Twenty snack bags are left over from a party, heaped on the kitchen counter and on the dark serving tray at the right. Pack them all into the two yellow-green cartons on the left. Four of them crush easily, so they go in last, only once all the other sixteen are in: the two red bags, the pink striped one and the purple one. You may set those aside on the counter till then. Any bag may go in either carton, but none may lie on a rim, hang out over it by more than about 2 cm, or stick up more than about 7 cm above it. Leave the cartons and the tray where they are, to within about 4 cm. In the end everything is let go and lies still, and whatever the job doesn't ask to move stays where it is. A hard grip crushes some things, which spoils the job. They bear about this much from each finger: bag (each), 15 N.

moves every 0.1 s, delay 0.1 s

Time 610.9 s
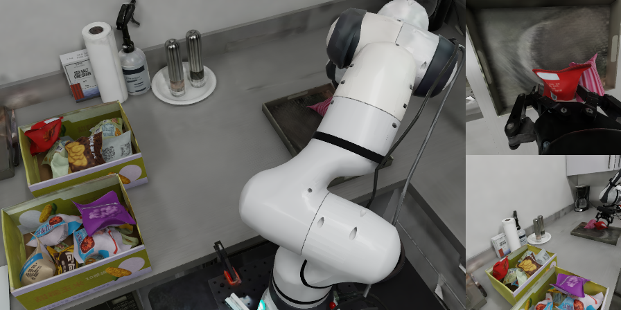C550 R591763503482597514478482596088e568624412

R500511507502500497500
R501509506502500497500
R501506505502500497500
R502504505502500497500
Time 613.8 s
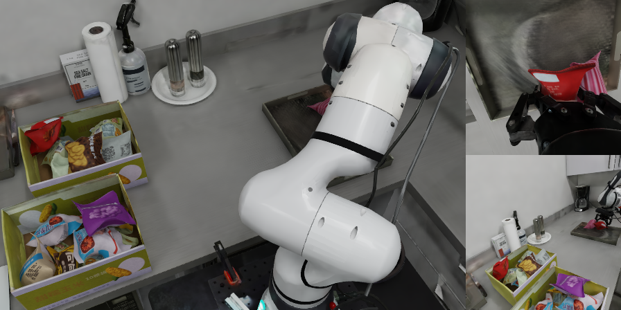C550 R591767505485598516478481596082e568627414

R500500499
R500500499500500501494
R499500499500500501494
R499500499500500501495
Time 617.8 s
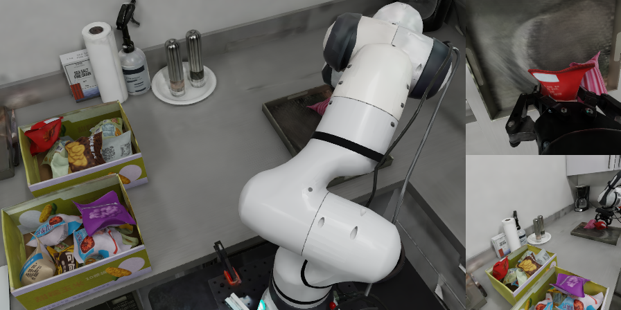C550 R591766505485598516477481596079e568627414

hold
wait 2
R500501499500500500506
R500501499500500500506
R500501499500500500505
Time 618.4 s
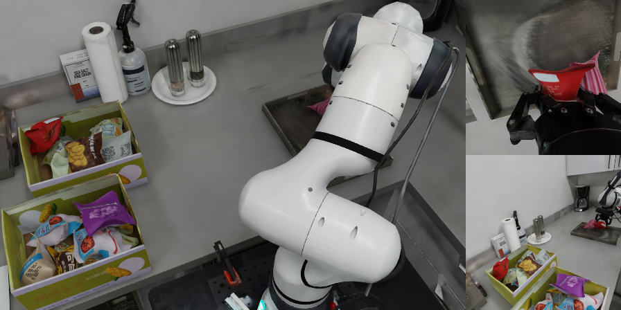C550 R591766505485598516477481596080e568627413

hold
R500501499500500500494
R500501499500500500494
R500501499500500500493
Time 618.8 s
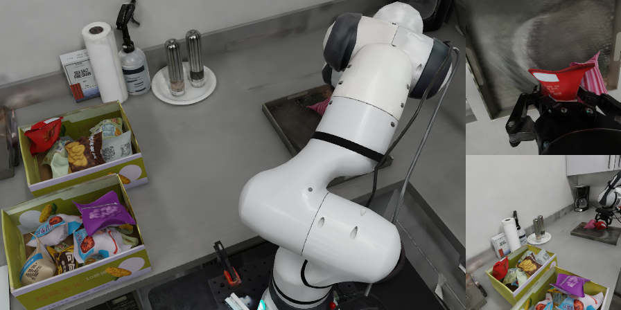C550 R591766505485598516477481596079e568627413

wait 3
R500500499
R500499498
R501495495
R502492493
R505483486
R507474480
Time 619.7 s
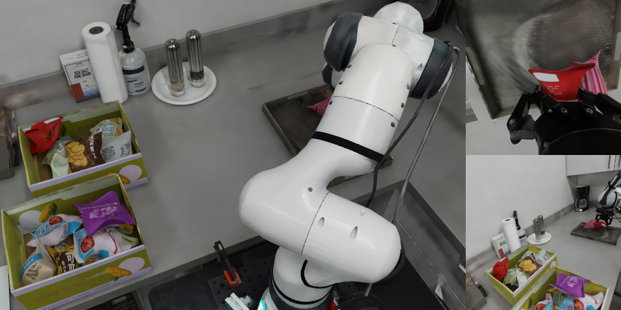C550 R592766504485598516478481596076e568626413

R508459478
R507446477
R503443483
R499445487
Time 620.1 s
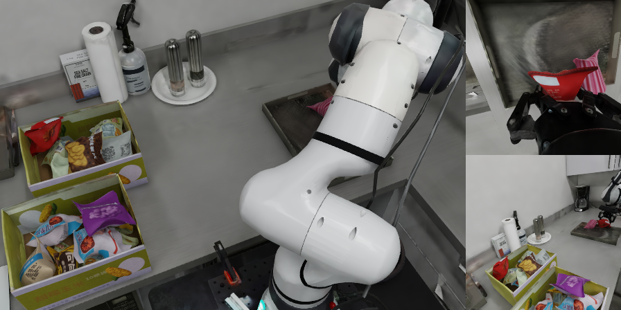C550 R595759499486598516478481595076e568619409

R494460490
R492475492
R492486494499500503500
R493492495499500503500
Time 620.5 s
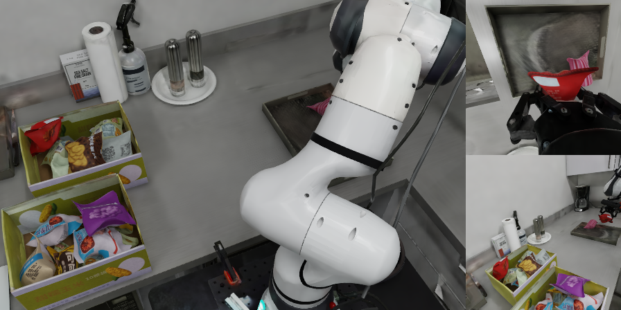C550 R596748497487598517477480595076e567611405

R495493497
R496493498
R497493500
R498495500
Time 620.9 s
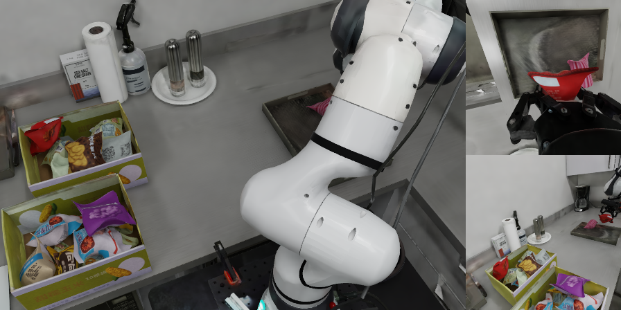C550 R595748496485598516477481595076e567610404

R499498501
hold
hold
hold
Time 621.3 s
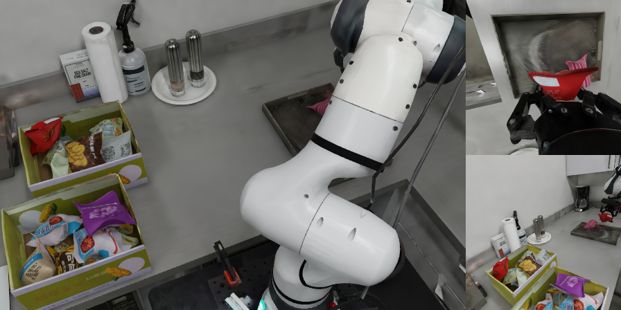C550 R594746496484597516477480595076e566609404

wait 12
R488499500500498499500
R475496500501495499500
R449491498502490498500
R429485495502487497500
R413479491503484495500
R406474488503482494500
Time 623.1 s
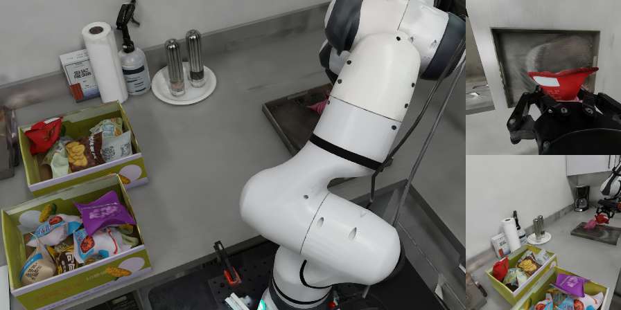C550 R580746498481597516469479593076e563607404

R405472484504481494500
R407471483504481493500
R410472482504481493500
R411473483504482493500
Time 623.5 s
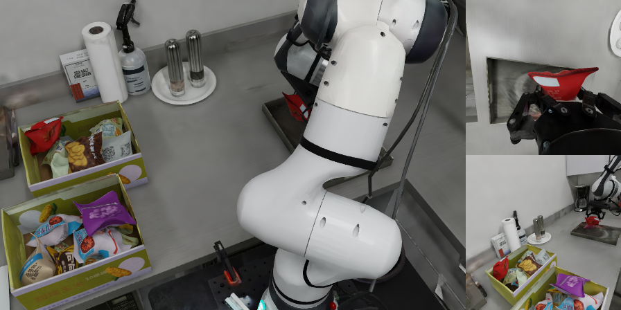C550 R549741497480597516450476583076e552600403

R411473484504483494500
R411474485505484494500
R411474487505484494500
R411475488505484495500
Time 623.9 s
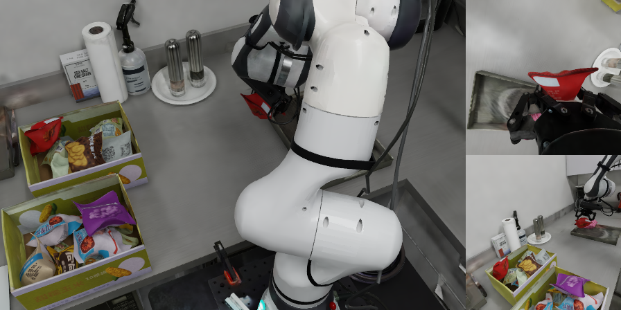C550 R519735494481597515433476570076e540595400

R411475489505484495500
R411475490505484495500
R411475491505484495500
R410475494505484495500
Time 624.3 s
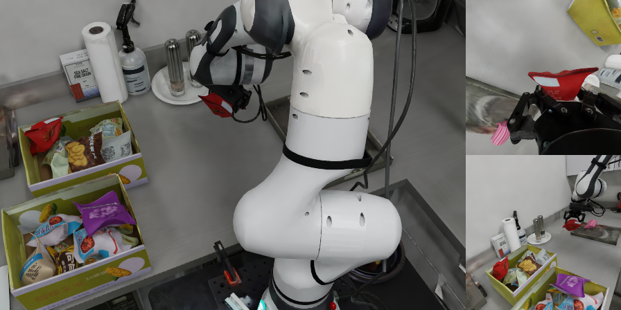C550 R490729491481597515419476554076e529593399

R410475495505484496500
R410476496504484495500
R410478497504484495500e461507497
R409481499503484495500e460512501
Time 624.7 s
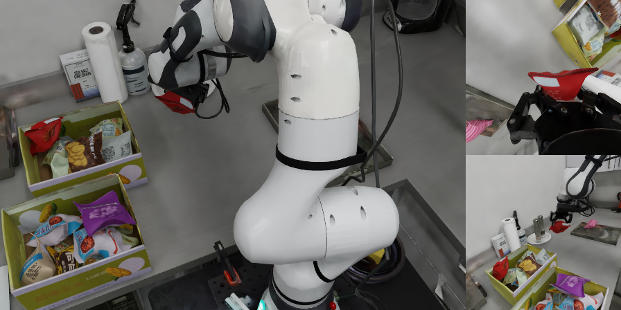C550 R460722488480597516410476536076e519593397

R408484501504484495500
R407486503504484495500
R407489505504484495500
R406492506504484495500
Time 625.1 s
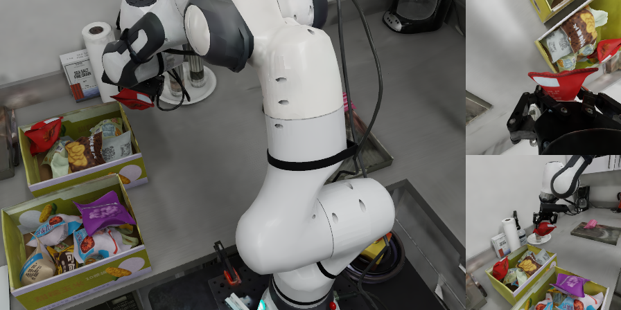C550 R431716485480597515404477516076e508596397

R409503507504488496500
R411514507503491496500
R423535508503496497500
R434550510502499497500
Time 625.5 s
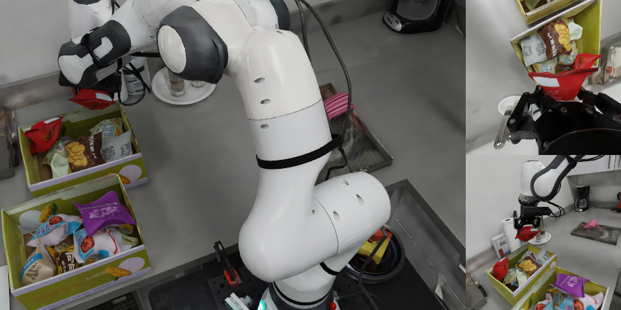C550 R405715484480597514402479501076e497606400

R452566512502502498500
R465574513503503498500
R478566514503503498500
R485555514504503499500
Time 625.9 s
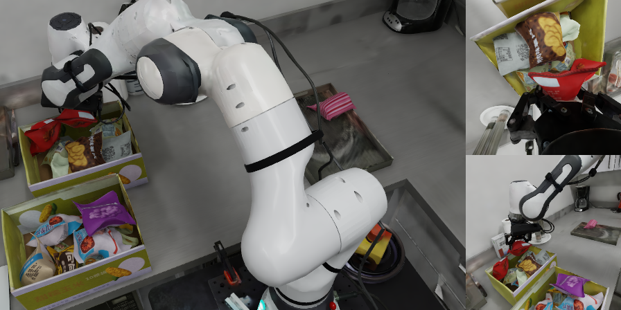C550 R392733483481597512402481499076e487622405

R488532513505503500512
R490513511505502500512
R491502508504502500510
R492497506504502500500
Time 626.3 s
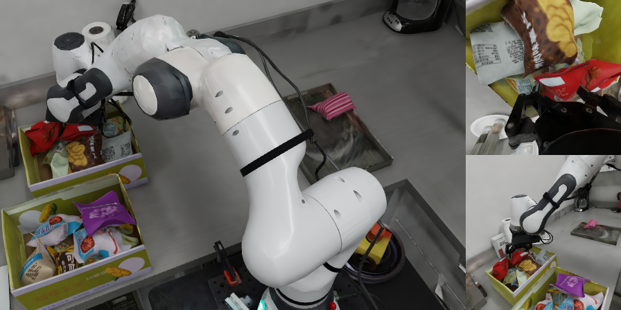C550 R390745485481597512402481499087e483632407

R494497505504502499500
R495499503504502499500
R496501502503502499500
R497502502
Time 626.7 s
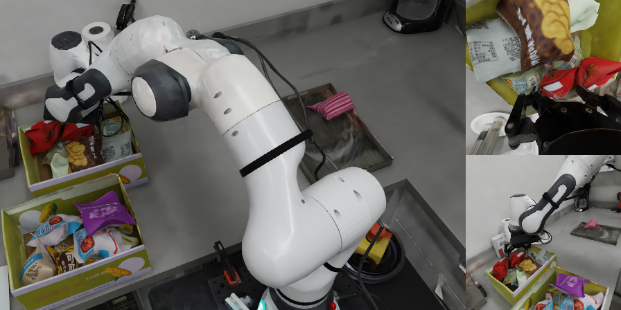C550 R389743486481597514402481500088e483632407

R499502502
R500501503
R501500502
hold
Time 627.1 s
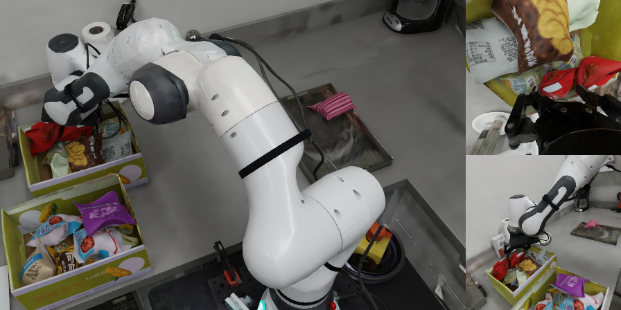C550 R388744486482597516402482501088e482633406

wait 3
R504488497
R508476496
R529460496
R551448495
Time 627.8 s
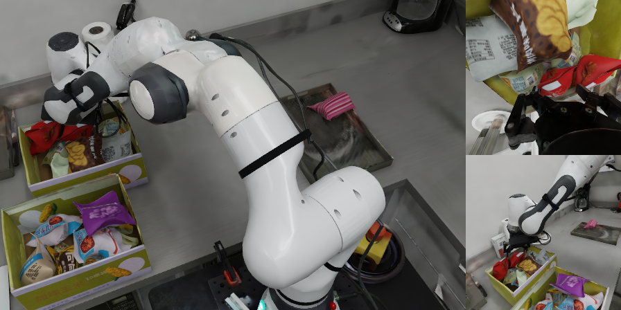C550 R388742487481597517402481501088e483631406

R578454497497504500500
R597464496496507502500
R606481495494510503500
R608494493493511504500
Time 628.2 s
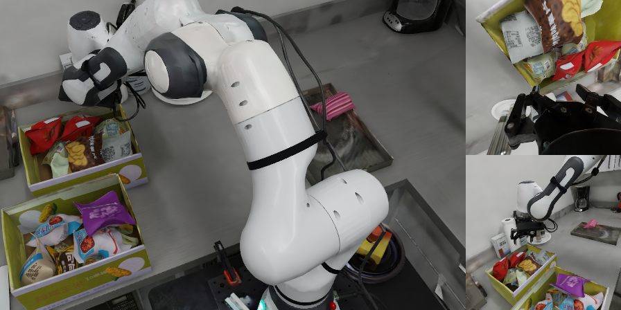C550 R406731493481596519402480508088e492618406

R605502493493512505500
R600505493494512506500
R596505495494512506500
R594504496494512506500
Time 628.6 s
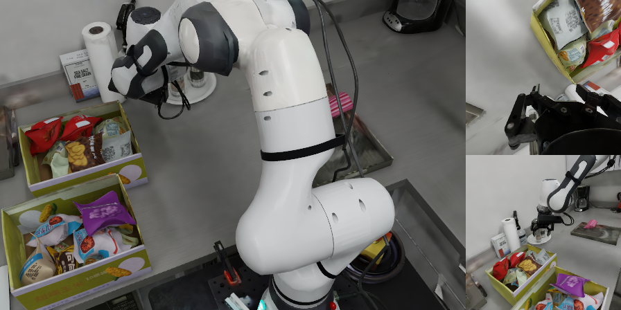C550 R438733498480596518406476525088e508608408

R592503498495513506500
R591503500495513507500
R589503501495513507500
R588504503496513507500
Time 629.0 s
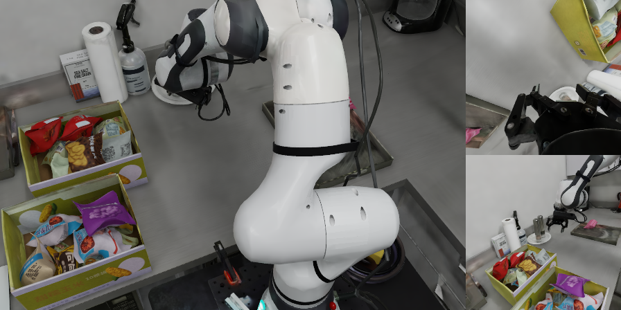C550 R468737502478596517413473541088e522605410

R587504504496513507500
R586504505496512507500
R584505507496512507500e541500498
R582507508496513507500e539505499
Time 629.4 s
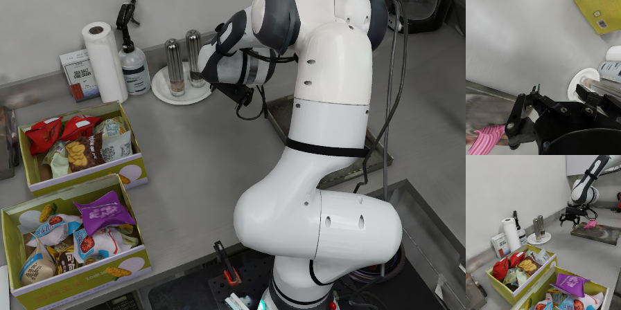C550 R498740507476595517423470557088e537605410

R580510509495512507500
R580512512495512507500
R581512515495512508500
R582513518495513509500
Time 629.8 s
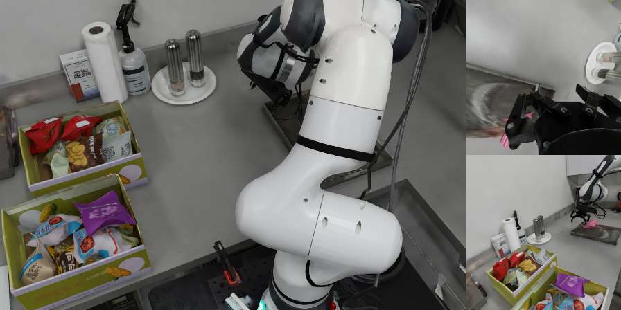C550 R526743510475595519435469570088e549608410

R582513519495513509500
R582514521496513509500
R581514522496513509500
R581514523496512509500
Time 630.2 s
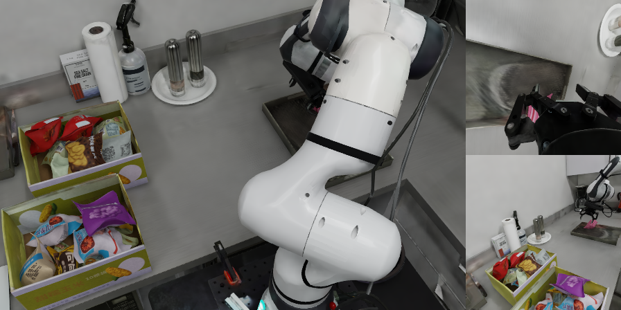C550 R555747515473594519450469581088e560615411

R578514524497512509500
R575513525497512509500
R558511522498510508500
R544509520498508508500
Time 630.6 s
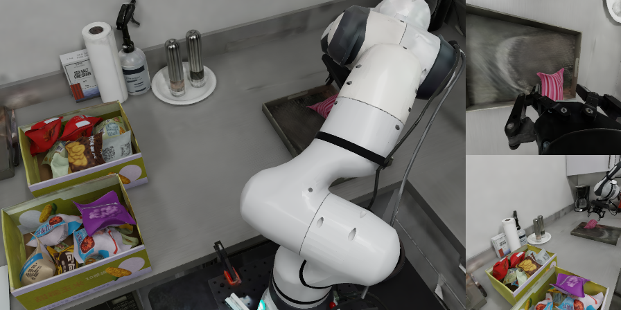C550 R582750519471594520464470588088e569625412

R521506515499505506500
R505502512500502505500
R495500508500501505500
R492498504499500504500
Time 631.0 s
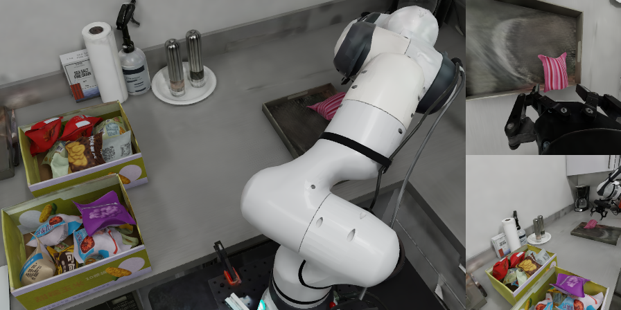C550 R592753522470593521469470590088e573633413

R491496503499500504500
R492496502499500504500
R494497501500500503500
R497499500
